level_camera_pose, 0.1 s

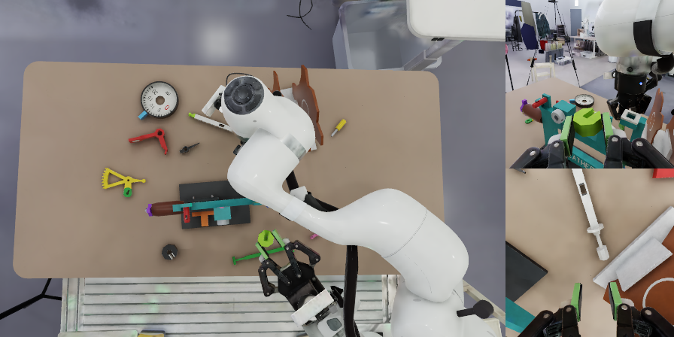R 66 917 149, 13 99 -6, 58 -3 81, 31. L 77 744 -87, -58 7 81, 79 -17 58, 31. Camera 1020, 6 99 8, 100 -6 0
R516729287513599494558497581031 L519686228442507581579483558031

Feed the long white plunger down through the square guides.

R516732289514599495549498587032 L519686228442507581579483558000
